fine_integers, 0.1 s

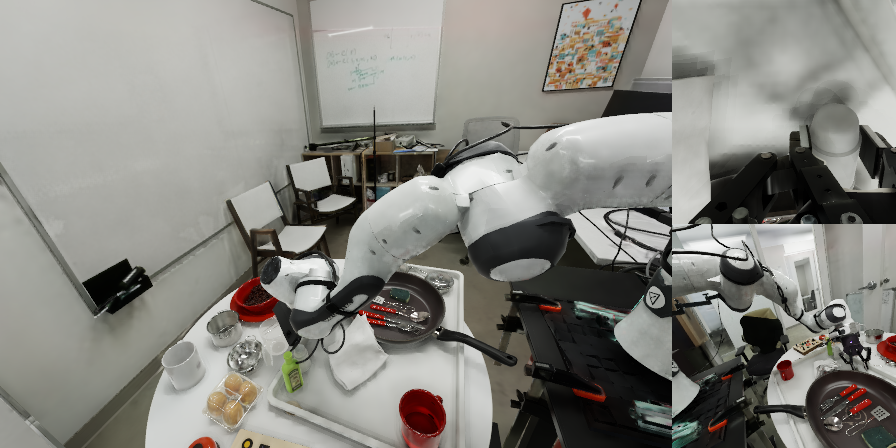R 669 -119 34, -21 -46 -86, 71 -68 18, 39. Camera 418 462 681, 30 -84 -45, -95 -30 -9
66916,-11851,3372,25317,10214,-5410,3940

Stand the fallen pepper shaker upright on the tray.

67428,-10187,7432,25402,10291,-5511,8
